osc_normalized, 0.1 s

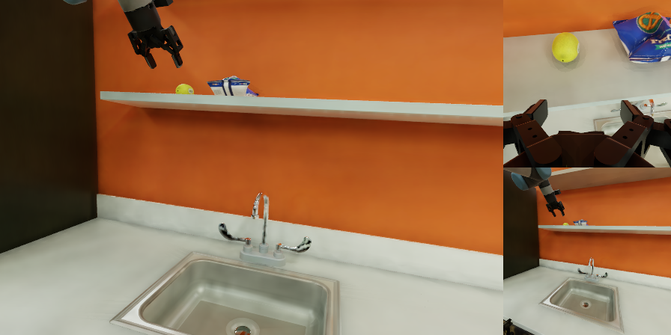R 572 16 699, 64 -7 -76, -11 -99 0, 85. Camera -137 -476 552, 94 30 -16, 31 -95 6

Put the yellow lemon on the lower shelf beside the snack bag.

[-0.062, -0.015, 0.005, -0.003, -0.024, -0.011, -1.00]
